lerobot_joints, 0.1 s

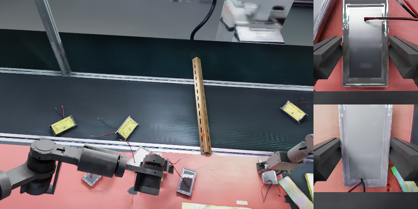R joints 111 -62 -88 -82 33 92 14, 469 -474 21, 19 1 -98, 1 -100 0, 58. L joints 30 105 0 -55 -39 73 -94, 445 -9 22, 36 -1 -93, -5 -100 0, 58. Camera -18 -23 998, 64 3 -77, 7 -100 2
{"right_j1.pos": 110.9, "right_j2.pos": -61.5, "right_j3.pos": -88.2, "right_j4.pos": -82.0, "right_j5.pos": 32.6, "right_j6.pos": 91.8, "right_j7.pos": 13.8, "right_grip.pos": 78, "left_j1.pos": 29.7, "left_j2.pos": 104.7, "left_j3.pos": -0.2, "left_j4.pos": -55.3, "left_j5.pos": -39.2, "left_j6.pos": 72.7, "left_j7.pos": -94.5, "left_grip.pos": 79}

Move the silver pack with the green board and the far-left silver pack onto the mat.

{"right_j1.pos": 111.1, "right_j2.pos": -61.9, "right_j3.pos": -88.7, "right_j4.pos": -80.8, "right_j5.pos": 32.1, "right_j6.pos": 91.1, "right_j7.pos": 13.5, "right_grip.pos": 60, "left_j1.pos": 29.4, "left_j2.pos": 104.9, "left_j3.pos": 1.3, "left_j4.pos": -54.2, "left_j5.pos": -40.0, "left_j6.pos": 71.4, "left_j7.pos": -95.0, "left_grip.pos": 60}
